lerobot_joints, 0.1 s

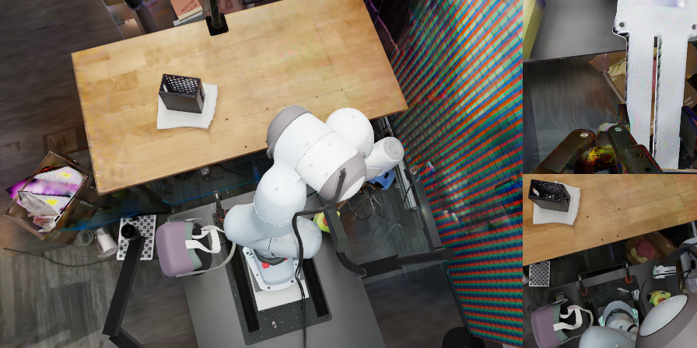R joints -28 12 -36 -155 29 153 5, 142 -318 29, 3 19 -98, 99 -11 1, 42. Camera -120 58 1422, 25 -6 -97, -26 -97 0
{"j1.pos": -27.9, "j2.pos": 11.7, "j3.pos": -35.6, "j4.pos": -155.3, "j5.pos": 29.2, "j6.pos": 153.3, "j7.pos": 4.7, "grip.pos": 48}

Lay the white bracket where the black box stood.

{"j1.pos": -23.3, "j2.pos": 9.4, "j3.pos": -35.6, "j4.pos": -154.0, "j5.pos": 25.7, "j6.pos": 150.1, "j7.pos": 14.1, "grip.pos": 2}
